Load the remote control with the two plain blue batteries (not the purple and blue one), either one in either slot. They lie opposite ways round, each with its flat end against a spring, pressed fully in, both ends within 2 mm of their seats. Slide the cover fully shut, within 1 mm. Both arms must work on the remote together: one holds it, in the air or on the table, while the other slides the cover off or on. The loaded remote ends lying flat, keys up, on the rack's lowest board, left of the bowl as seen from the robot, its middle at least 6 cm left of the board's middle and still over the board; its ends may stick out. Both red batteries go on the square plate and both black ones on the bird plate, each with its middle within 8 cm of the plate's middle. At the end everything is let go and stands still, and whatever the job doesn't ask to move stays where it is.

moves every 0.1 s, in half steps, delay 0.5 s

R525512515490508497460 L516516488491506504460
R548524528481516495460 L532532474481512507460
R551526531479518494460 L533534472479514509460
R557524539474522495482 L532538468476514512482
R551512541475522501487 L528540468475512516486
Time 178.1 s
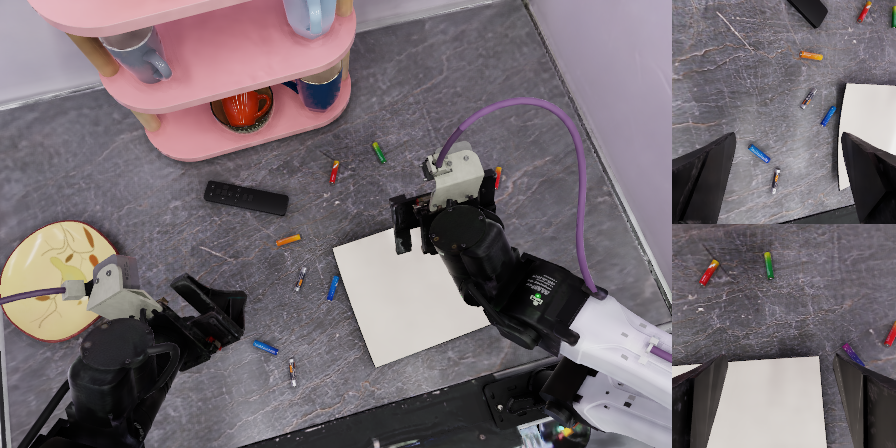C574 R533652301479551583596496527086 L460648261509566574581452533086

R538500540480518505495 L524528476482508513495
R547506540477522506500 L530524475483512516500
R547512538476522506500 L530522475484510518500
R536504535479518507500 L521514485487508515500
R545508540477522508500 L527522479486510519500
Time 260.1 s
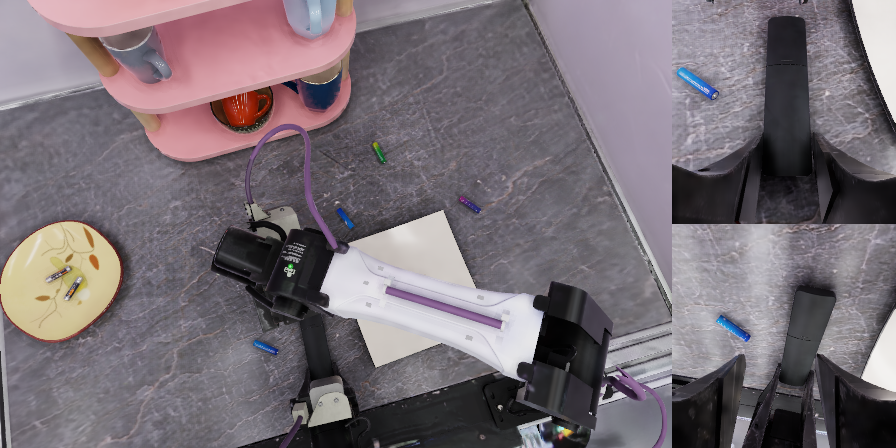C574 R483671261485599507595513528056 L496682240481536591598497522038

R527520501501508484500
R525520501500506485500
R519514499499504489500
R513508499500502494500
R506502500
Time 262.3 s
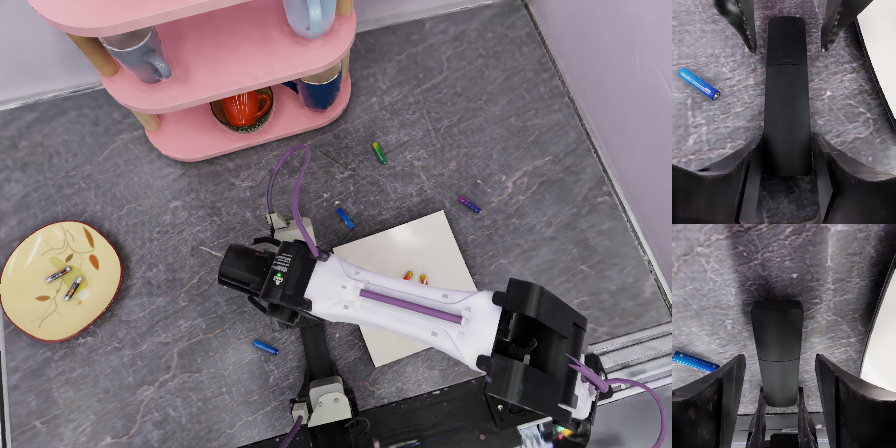C574 R489681261498600509598500519056 L495682240481536591598497521038

R505514505
R505514505
R505512505
R503506505
R501502504
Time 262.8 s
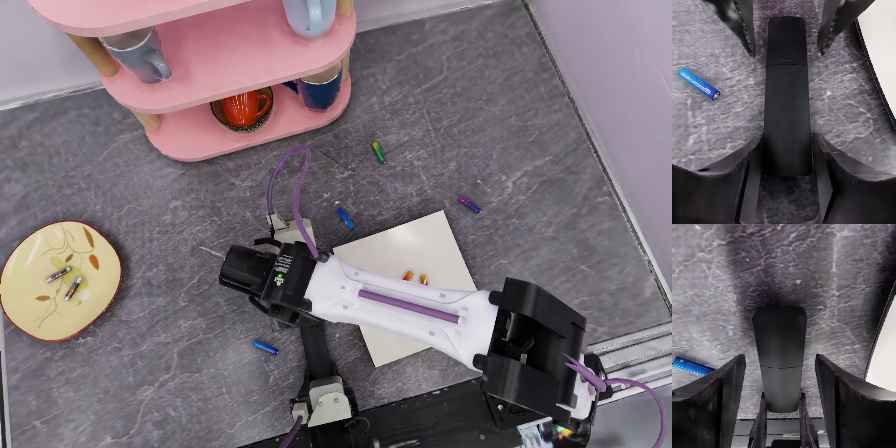C574 R489683261497599510598501519056 L495682240481536591598497521038

hold
hold
hold
hold
hold
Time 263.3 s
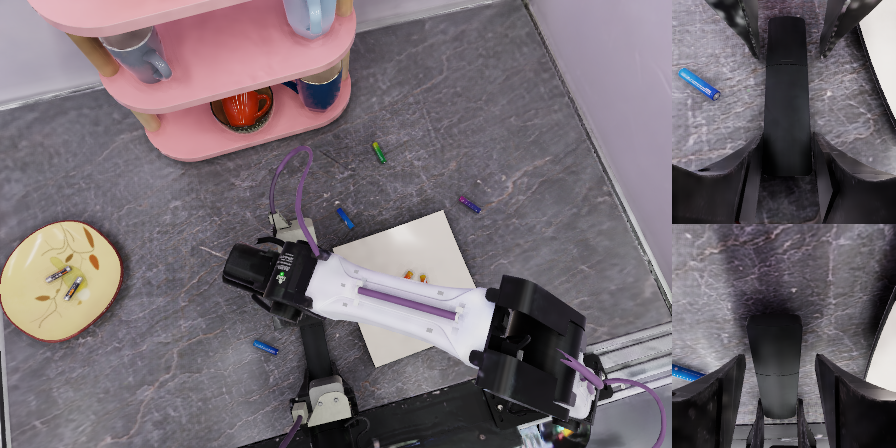C574 R489684262497599510598501519056 L495682240481537591598497522038

R501500498498502499460
R501500498498502499460
R501500498498502499460
R502500499499502498464
R505500497499502498464
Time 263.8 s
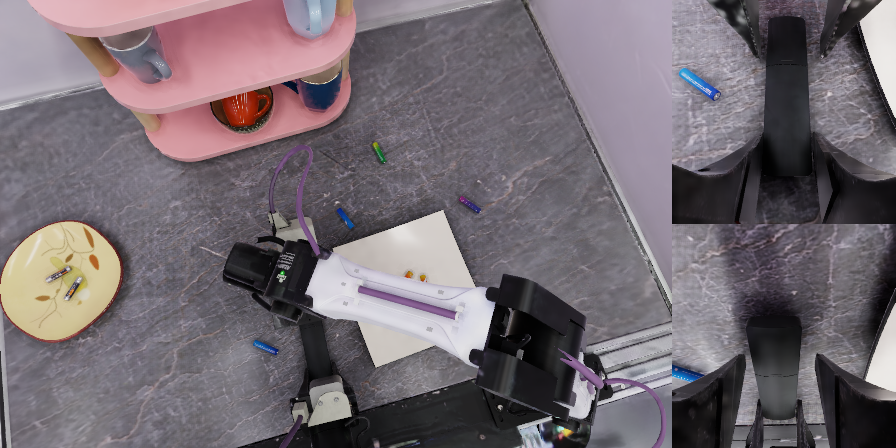C574 R489684262497599510598501520051 L495682240480536591598498522038

R502500499499502498464
R499500502
R498500508
R497498512
R494498515
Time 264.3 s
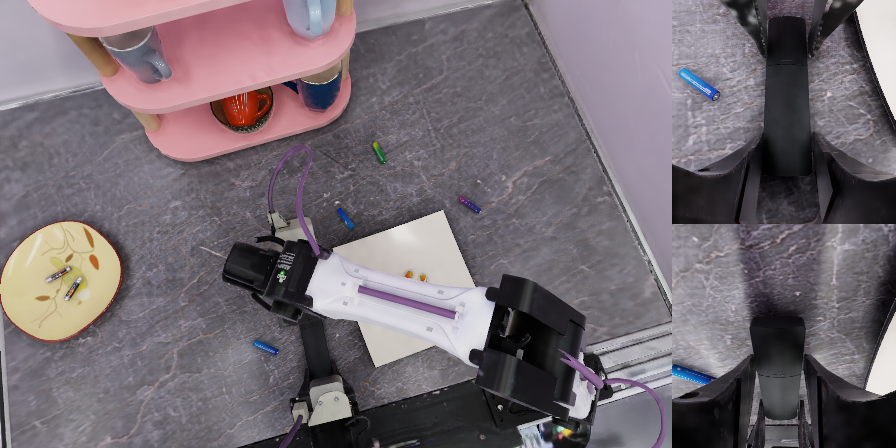C574 R489684262496599509598502520037 L495682240480536591597497522038

R493498519
R492498523
R492498523
R492498521
R494498521
R494498521506502502490
R492498521506502502490
R492498521506502502490
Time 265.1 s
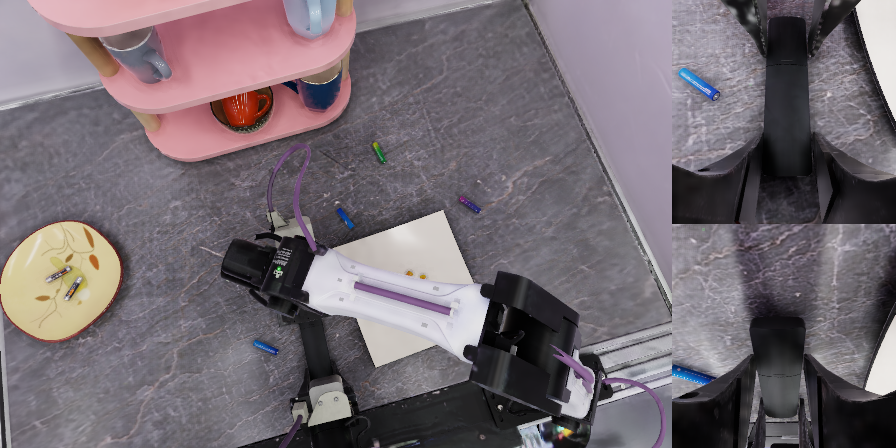C574 R489684262498600507598501520037 L495682240480536591597497522038

R495498519506502502490
R495498519506502502490
R495498517506502502490
R495498517506502502490
R496498515506502502490
R496498515505500504490
R496498513505500504490
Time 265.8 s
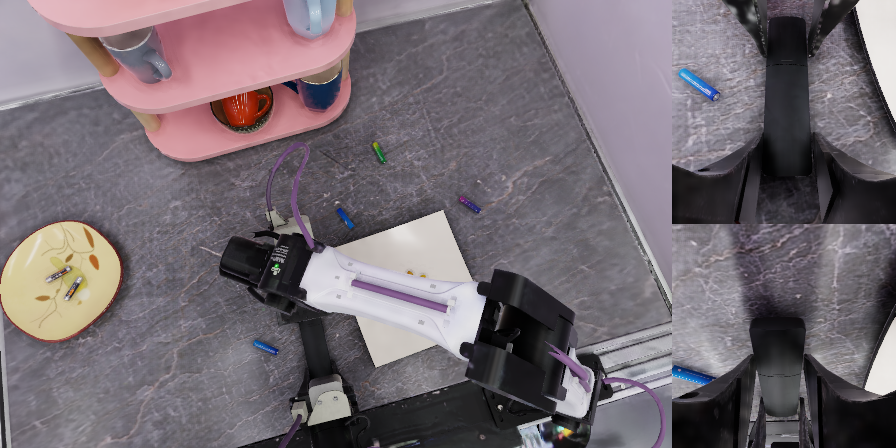C574 R488684262498600506598500520037 L495682240480536591597497523038

R495498509
R499500487
R502500478
R502500478
R502500480
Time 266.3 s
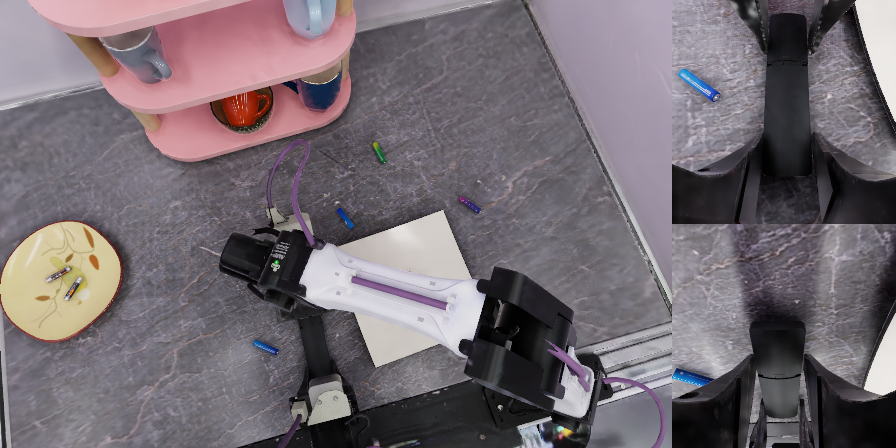C574 R488684266497600509598501518037 L495682241480536591597497523038

R503500482
R503500482
R502500484
R502500484
R504480485
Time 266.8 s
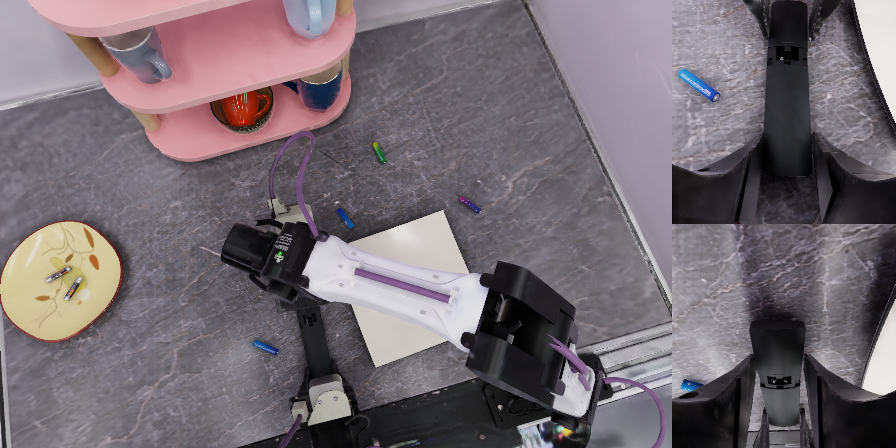C574 R488684267497599510599501517037 L495682241480536591597497523038

R504460487
R501436502
R493410523
R484420556
R480450577498502506490
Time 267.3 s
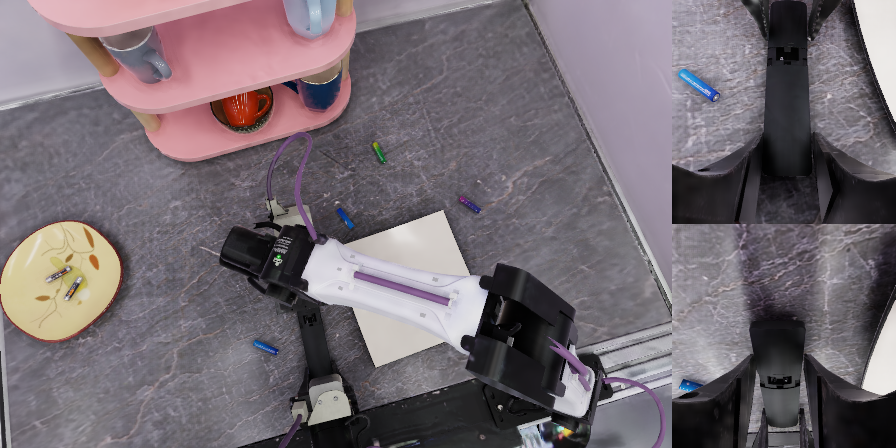C574 R488684266498599511598500519037 L495682241480536591597497523038

R493488581
R504530566493502494490
R502538544493500496490
R495534532
R487524530
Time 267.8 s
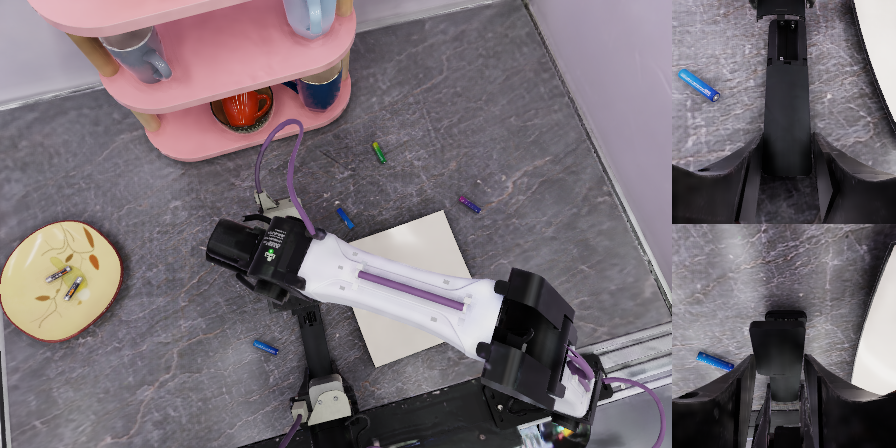C574 R484672270494599513598503521037 L495682241480536591597497523038

R484520533500502508490
R483512531500504508490
R484510527499504510490
R488512521500504508490
R488516521500506508490
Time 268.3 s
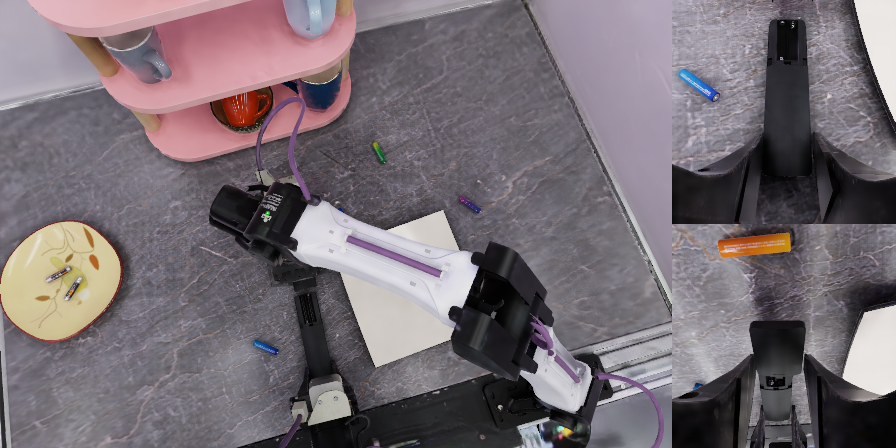C574 R486680277501599510598497522037 L495682241480536591597497523038

R493522519498506506490
R495526517497506503490
R498524516497506503490
R498520516497506503490
R498514514497506503490
